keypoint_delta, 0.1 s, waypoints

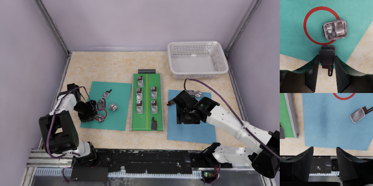R 203 833 325, 1 93 38, 100 -1 -1, 54. L -315 916 392, 32 94 10, 22 3 -97, 33. Camera 954, -3 86 51, 100 3 0

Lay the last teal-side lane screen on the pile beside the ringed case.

R500499501494501499503502498 L499509503497499507504502477
